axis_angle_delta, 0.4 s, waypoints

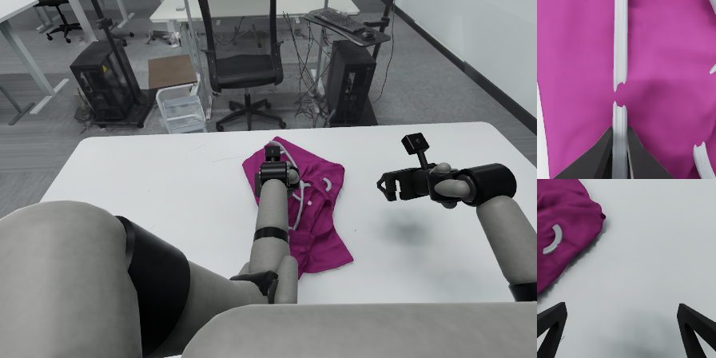R 520 -262 141, 67 17 -72, 24 -97 0, 89. L 599 58 30, 56 5 -82, 3 -100 -4, 10. Base. Camera 66 61 653, 68 1 -74, 0 -100 -1

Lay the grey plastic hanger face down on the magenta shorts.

right position: 0.0 0.0 0.0; rotation: 0.96 0.23 0.17 0.4; gripper: 9.0
left position: 0.0 0.0 -0.1; rotation: -0.97 0.10 -0.24 0.2; gripper: 2.8
